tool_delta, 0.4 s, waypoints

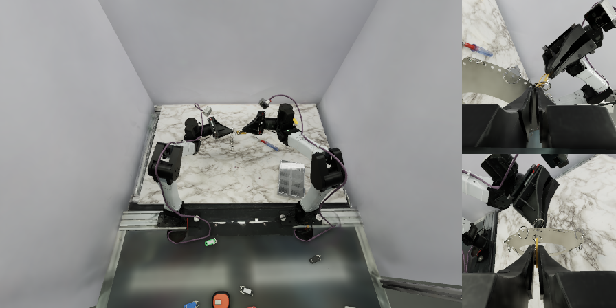R 72 708 550, -98 7 18, 19 42 89, 3. L -3 737 561, 94 -5 34, 5 -96 -28, 3. Camera 952, 0 87 50, 100 0 0

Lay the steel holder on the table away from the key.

R473520487491495494497 L516496444506510502497
